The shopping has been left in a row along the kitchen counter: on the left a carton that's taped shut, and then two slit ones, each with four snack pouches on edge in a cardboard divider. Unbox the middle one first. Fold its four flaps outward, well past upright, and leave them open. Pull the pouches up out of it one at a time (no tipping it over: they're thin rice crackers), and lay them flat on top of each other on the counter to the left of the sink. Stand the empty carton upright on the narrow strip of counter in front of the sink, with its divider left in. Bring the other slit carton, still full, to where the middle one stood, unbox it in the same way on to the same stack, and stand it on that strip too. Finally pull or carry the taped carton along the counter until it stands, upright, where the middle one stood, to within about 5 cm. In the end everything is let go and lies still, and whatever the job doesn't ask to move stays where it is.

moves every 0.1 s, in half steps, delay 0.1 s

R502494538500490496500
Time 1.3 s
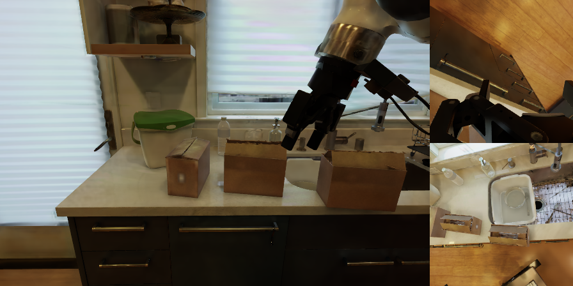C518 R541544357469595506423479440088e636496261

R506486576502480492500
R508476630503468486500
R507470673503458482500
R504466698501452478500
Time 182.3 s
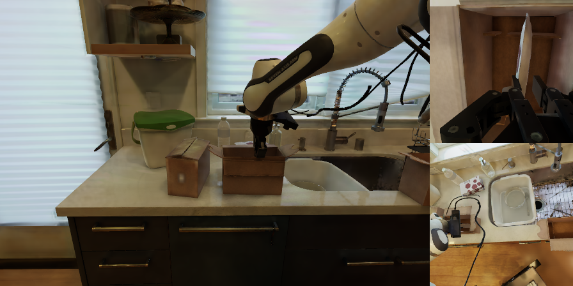C518 R540585444501598519498519402019e589484329

R498502508503502501481
R497502507503502501489
R497500507503500501489
R497500507503500501489
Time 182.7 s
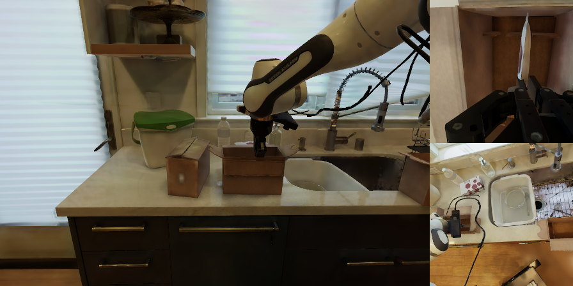C518 R540585445501598520497520402011e589484329

R498500504
hold
hold
hold
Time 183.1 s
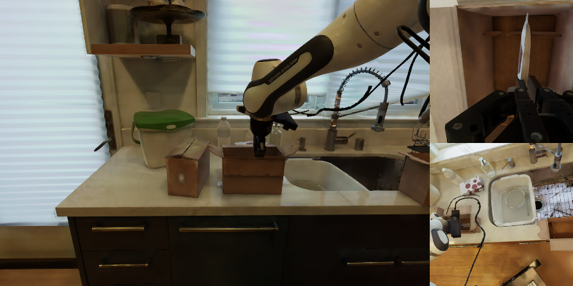C518 R540585445501598521497521402011e589483329

R499480498
R499458494
R498434492
R499412487
R502398480
R503390477
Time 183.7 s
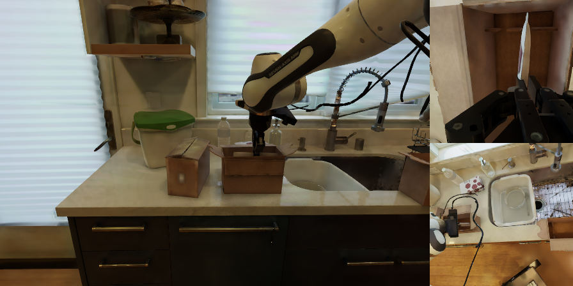C518 R539577445500597522497522403011e590483327

R503370477
R501352478
R500346484
R500348488
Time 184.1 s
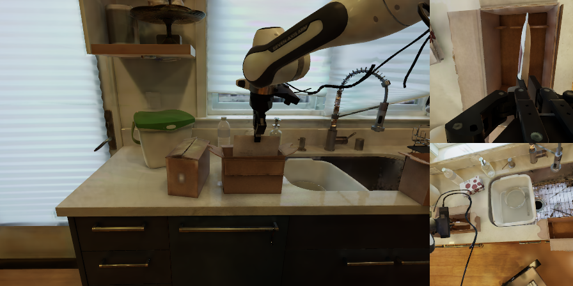C518 R539559444501597523497523403011e592481323

R506384510497494499490
R513418530500490500490
R528468574504482500490
R543504612507476500490
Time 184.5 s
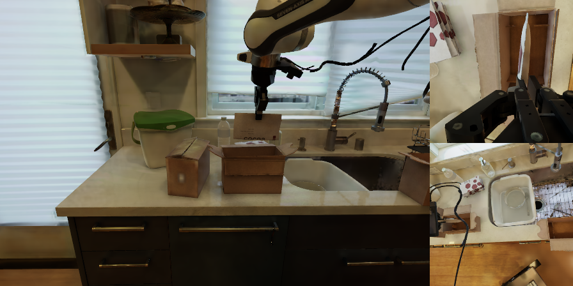C518 R540543447500597526498526403011e592481324

R552530650512470500490
R553544675514466503490
R545550685517466506490
R539548691520466507490
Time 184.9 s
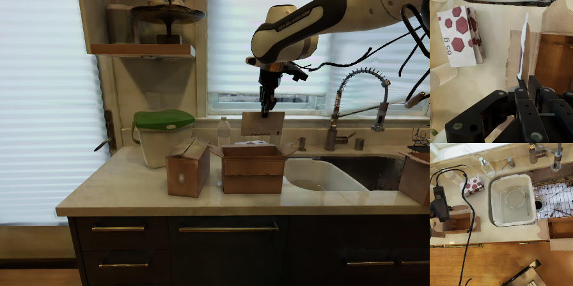C518 R550548469497594534511534407011e591485333

R522548689526470508490
R507548691530472508490
R487544673533478508490
R475542657532484511490
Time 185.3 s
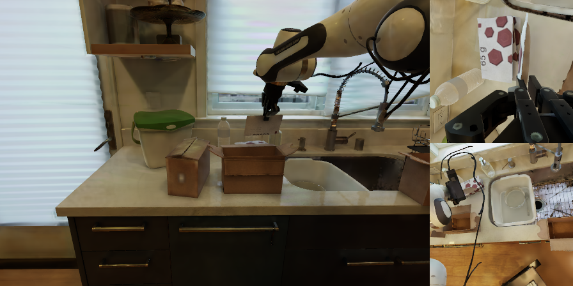C518 R555557495491588547520548415011e589494348

R468532622527488510490
R469522593521490508490
R475506559513492506490
R481496535506494506490
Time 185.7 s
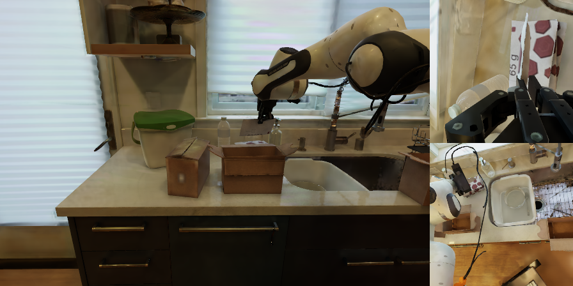C518 R552563510487581557521559422011e587502357

R488488519503494505490
R490488511500494504490
R491490508500494504490
R491494505500494504490
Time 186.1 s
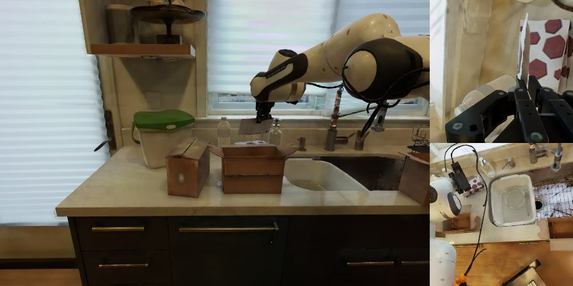C518 R551562512486580559521560423011e587504359

R493498504499494503490
R497500502
R498502501
hold
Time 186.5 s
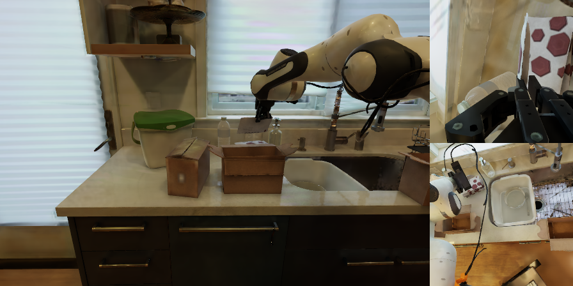C518 R551561512484579559522561424011e587504360

hold
hold
hold
hold
